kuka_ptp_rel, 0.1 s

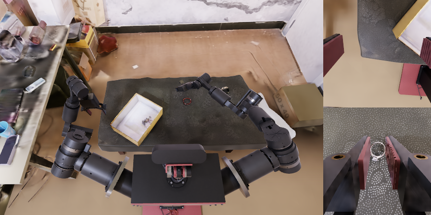R joints -40 77 60 -51 36 50 13, 706 -76 43, 50 26 -82, 46 -89 0, 18. L joints 50 71 -97 -112 -48 142 -50, 383 467 245, 2 -2 -100, 4 -100 2, 86. Camera -170 39 1327, 48 2 -88, -1 -100 -2

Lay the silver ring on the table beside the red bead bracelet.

R: PTP_REL {A1 -0.02, A2 0.14, A3 0.02, A4 0.33, A5 -0.02, A6 -0.24, A7 -0.10}
R: GRIP(13.8)
